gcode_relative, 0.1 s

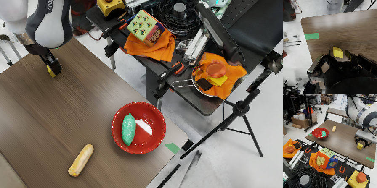R 565 -163 -8, 0 0 -100, 3 100 0, 63. Camera 639 383 686, -29 -33 -90, -73 68 -2

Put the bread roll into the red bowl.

G91 G1 X-0.9 Y0.5 Z4.2 A0.0 B0.0 C0.0 S63.7
